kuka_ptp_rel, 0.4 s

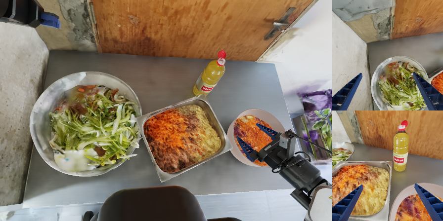R joints 30 -48 -58 -114 65 -68 44, 312 -425 242, 79 44 -42, 46 -89 -6, 101. L joints 25 164 38 -54 -31 -72 -93, 536 228 479, 55 -7 -83, -14 -99 -1, 101. Camera 151 -2 886, 35 -17 -92, -6 -99 16

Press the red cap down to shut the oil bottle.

R: PTP_REL {A1 -21.12, A2 -2.96, A3 13.28, A4 17.57, A5 1.50, A6 -1.37, A7 -6.89}
